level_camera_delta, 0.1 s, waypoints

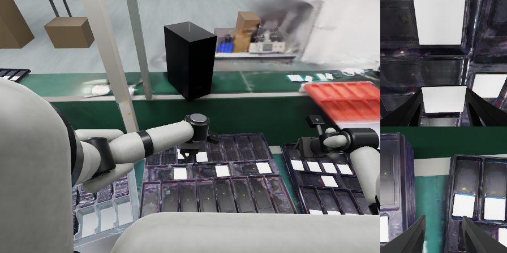R 433 566 425, -1 85 52, 100 1 0, 41. L -2 607 436, -10 99 0, 9 1 -100, 46. Base. Camera 656, 1 73 69, 100 -2 0

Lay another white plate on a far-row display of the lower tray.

R500500500499499500501 L511501505500500500498 B500500500
